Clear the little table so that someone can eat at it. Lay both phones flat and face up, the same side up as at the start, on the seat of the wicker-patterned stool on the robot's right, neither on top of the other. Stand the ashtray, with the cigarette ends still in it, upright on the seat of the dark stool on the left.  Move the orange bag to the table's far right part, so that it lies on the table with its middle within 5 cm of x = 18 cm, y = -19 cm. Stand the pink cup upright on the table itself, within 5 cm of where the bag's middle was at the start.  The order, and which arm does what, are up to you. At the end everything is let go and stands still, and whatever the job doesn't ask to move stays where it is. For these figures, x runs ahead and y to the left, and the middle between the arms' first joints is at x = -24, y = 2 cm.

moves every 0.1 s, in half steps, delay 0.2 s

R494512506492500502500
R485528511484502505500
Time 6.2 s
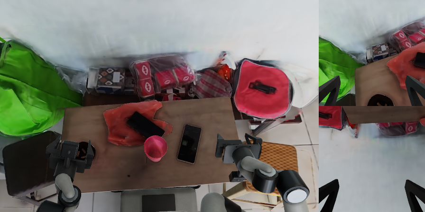C566 R558692307496563578400498497089e600712223 L429690303499536593595530489089e414686178

R477546517474504507500 L492510498496504496484
R469556519466502508500 L486516495492508490484e515496485
R465562518464502506500 L472530491485508483469e517494481
R467560521466504504500 L473550487479510481478
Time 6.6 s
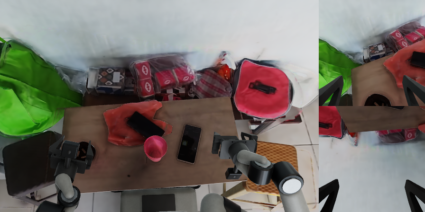C566 R555698310496571570400495499089e601708226 L429691303503538592595527485076e414686178

R469562519470504503500 L477562481471508481478
R471562519472504501500 L477562479469502483489
R469562515472506499500 L487564479469500487492
R467564513472506499500 L493566478466500488500
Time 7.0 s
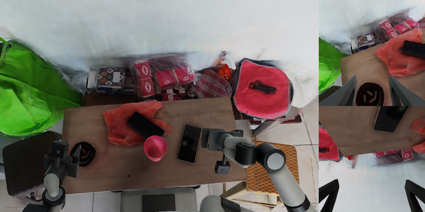C566 R549710315495585552400493503089e604701233 L425700300515550585596512476041e416685176

R465562510474508499500 L495568480466500490500e491446516
R464562506474510499500 L495570482468500495500e491442522
R462562502474512499500 L501570484470504499500
R462564500472512501500 L501568488472506499500
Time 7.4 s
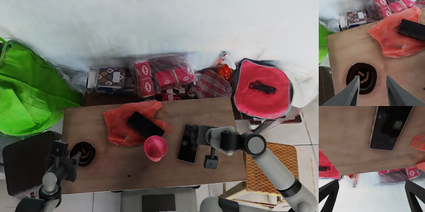C566 R542722317499593535401496509089e604694242 L423713296519567572597500475036e415677178

R462562498474512501500 L502570492472506503500
R464560496476512501500 L502568494476506505500
R474538495486506501500 L502542498486504505500
R482534495488506503500e495476522 L498536498488502505500e490462534
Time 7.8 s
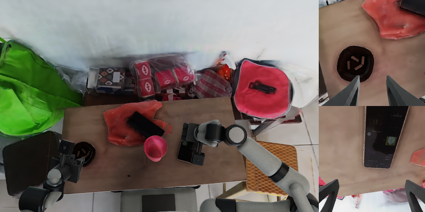C566 R536734318503598519402499518089e602688251 L424726294521579558596495472036e412667185

R484536497490508506500e495474520 L498536500488504505500
R482534495492504502500 L504546494486506505500
R486522499496502500500 L502536496490504506500
R492524500 L494524502494502506500
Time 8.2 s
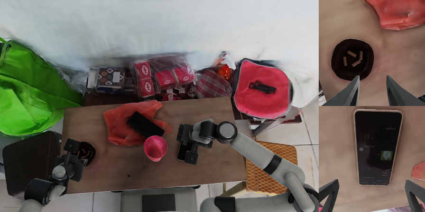C566 R532742317502600509403499523089e601684257 L424733294520584550595495470036e409660192

R496522500 L496520500494500504500
R498520500 L496518498496500504500
R498518500 L498516500496500504500
R496518500496504502500e498488508 L496516500
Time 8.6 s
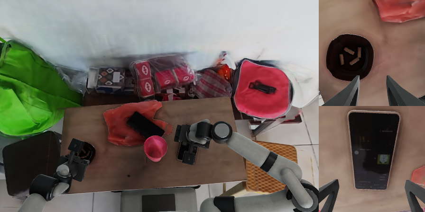C566 R531745317503600509403501523089e600683259 L424738294518587546595497468036e408658197

R496518500e498486510 L496514500496500504500
R496512502 L498514500
R496506500 L498510500
R496506498 L498506498
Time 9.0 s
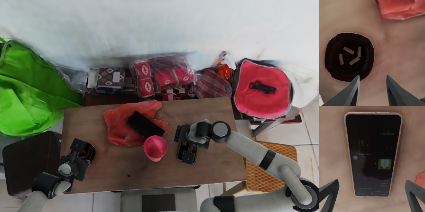C566 R531749317502600506403501525089e599682260 L424740294517588544594498467036e407656200

R496504496 L496504498
R496504496 L496504498
R498504496 L496504498
R498504498 L496504500
hold
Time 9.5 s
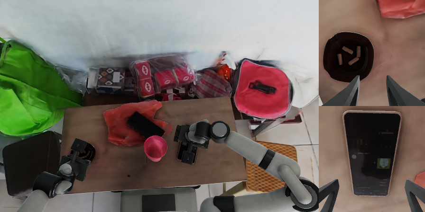C566 R530749318502600507403501525089e599682261 L424741294517589543594498467036e407656201

hold
hold
hold
hold
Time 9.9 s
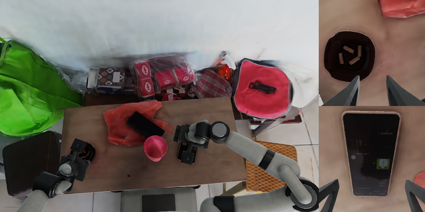C566 R530749318502600507403500525089e599682261 L424741294516589543595498467036e407656202

L504518506502504500500
L505536514504508498500
L507550516500508500500
L509552522
L511548521
L511544515
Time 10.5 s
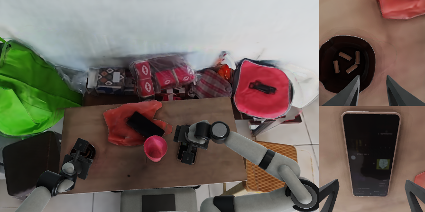C566 R530749318502600507403500525089e599682261 L425748298518588545593498465036e405654209

L508532510e484512537
L508524510e485514525
L502518496498500500464
L501514486498500500464
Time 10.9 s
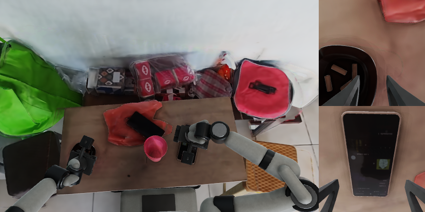C566 R530749318502600507403500525089e599682261 L426755302519588545593499464036e403654220

L500498500502502500480
L502498500500502500487
L502498500500500500487
L502498500500500500487
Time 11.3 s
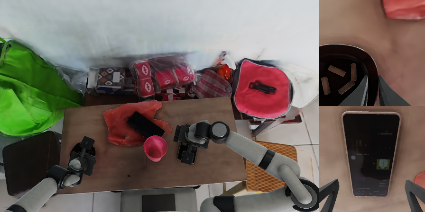C566 R530749318502600507403500525089e599682261 L426757301519588544593498464014e402655221

L502488500502502502490
L502478500
L500466502502500506490
L498458504504500508490
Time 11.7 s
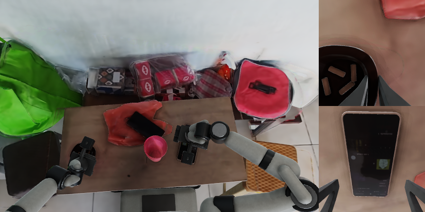C566 R530749318502600507403500525089e599682261 L427756301518588544593498464013e402655220

L500466510506500504490
L496482510
L496494504
L498494504
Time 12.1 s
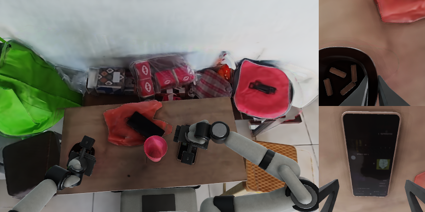C566 R530749318502600507403500525089e599682261 L427751301516588544593501463013e403654216

L498494504
L500494506
L500496504
L498496504
hold
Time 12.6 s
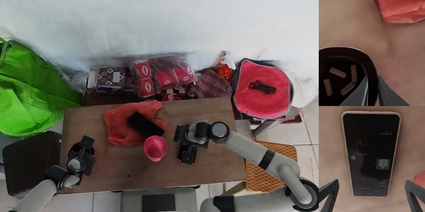C566 R530749318502600507403500525089e599682261 L427751301516588545593502464013e403654216

hold
hold
hold
R502520498 L480490505502498504490
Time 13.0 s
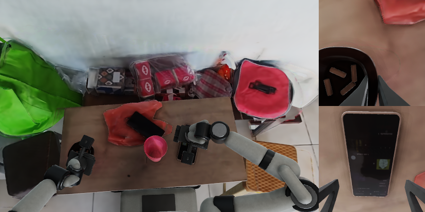C566 R530749318502600507403500525089e599682261 L427750301516588545593502464013e403654216

R504540496500502502500 L460480508502498508490
R502548494 L439482513502496506490
R500542496 L427490517504496504490
R500530500 L423498515502496504490
R502524500e495486512 L427500515502496502490
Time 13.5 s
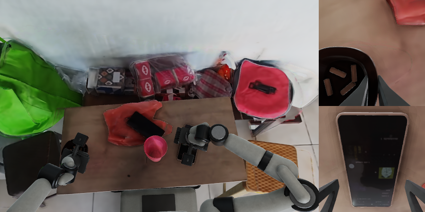C566 R531756317501600507403499526089e599684261 L419748303512588546594505465013e403654214

R502516502e493480514 L429500519502496500490
R500504504 L429504515500496500490
R498502504 L431510515500496500490
R500504500 L433512515
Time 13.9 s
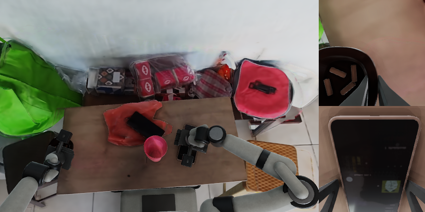C566 R531761317501600506404499526089e599683263 L403747306509588547595507469013e403654214

R500504500500500498474 L433518515500498500490
R500502500500500498474 L433522513500496502490
R500502500500500500485 L439530511
R500502500500500500485e496486506 L444538509500498500490
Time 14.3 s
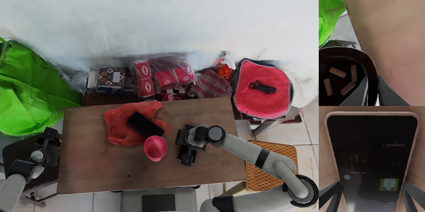C566 R531761318501600507403499526078e598682263 L389749309508588548596507472013e402654219

R500492500500500500485e498482504 L446546508
R500480500 L452552506498498498490
R500466498 L460560504
R500456500 L466566502498498498490
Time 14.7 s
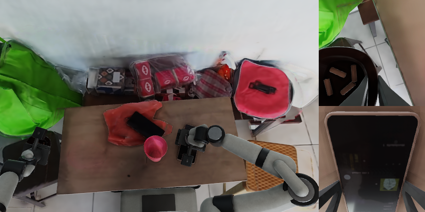C566 R531761318501600507403499526079e598681264 L376756311506587548596508474013e400656226

R500468502 L472570501500496498490
R498484502 L472570497500494498490
R498494498 L472572495498492500490
R498494498 L470570495498488500490
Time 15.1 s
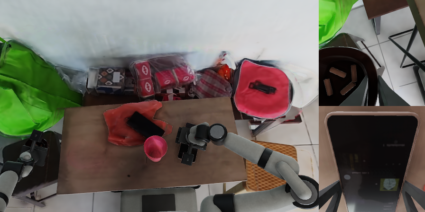C566 R531756318501600507404499527079e598679262 L369768312506588548597507476013e398662236

R498494498e502510498 L474570495500486500490
R498494498e502510498 L474572493500486500490
L473574487500484500490
R504500502 L473572487500482500490
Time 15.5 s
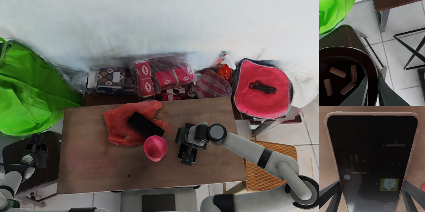C566 R531755318502600508403500525079e598679262 L363782311501588548598507484013e397671244

L477574485500480500490
L477572485500478500490
L479574485498478500490
L477574483498478500490
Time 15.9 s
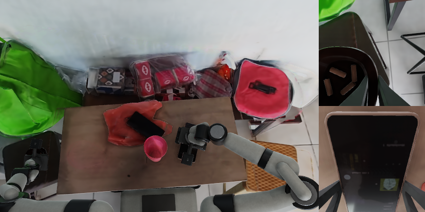C566 R531755318502600507403500526079e599680262 L357795309495588548600507498013e397682250

L481574483500480500490
L483574483500482502490
L491548486498488502490
L494542490500492500490
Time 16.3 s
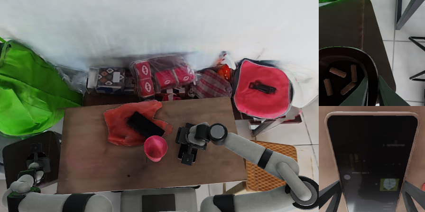C566 R531755318502600507403500526079e599680262 L352809307488588546599507513013e398694254

L488540495502492500490
L488542489500492500490
L503534488
L504528492
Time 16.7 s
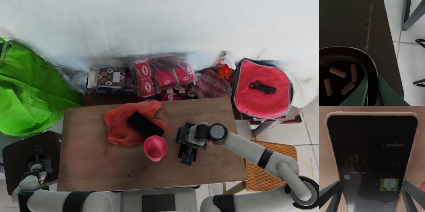C566 R531755318502600507403500526079e599680262 L349817307484587546598508519013e400703257

L498522498
L496522494
L500520494
L502518496
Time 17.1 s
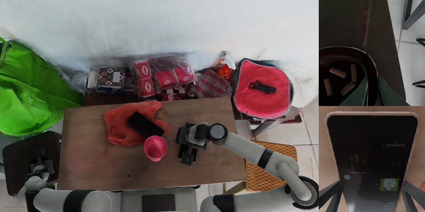C566 R531755318502600507403500526079e599680262 L350822306484588546597507521013e403708258

L500512498
L500512496
L498514494
L498514494
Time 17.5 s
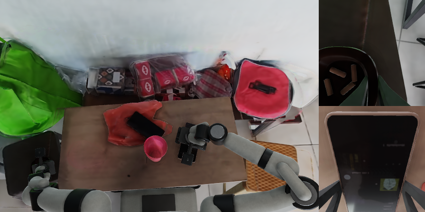C566 R531755318502600507403500526079e599680262 L350825306484588545597506522013e404711259

L500510496
L500506496
L498502496
L496500496
